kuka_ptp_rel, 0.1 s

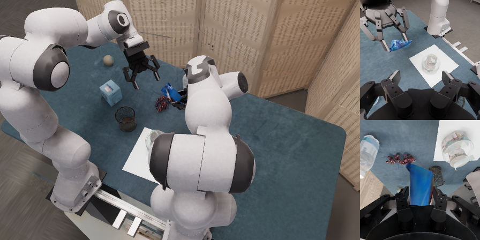R joints 17 -15 -2 -150 61 130 16, 394 -21 236, 1 71 -71, -100 1 0, 50. L joints -4 -2 6 -130 -36 95 93, 393 116 261, -41 -60 -69, -84 55 2, 85. Camera -245 -315 1249, 47 21 -86, 42 -91 0

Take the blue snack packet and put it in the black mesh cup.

R: GRIP(10.2)
L: PTP_REL {A1 -0.01, A2 -4.31, A3 -0.36, A4 -3.04, A5 -2.70, A6 3.39, A7 -5.19}
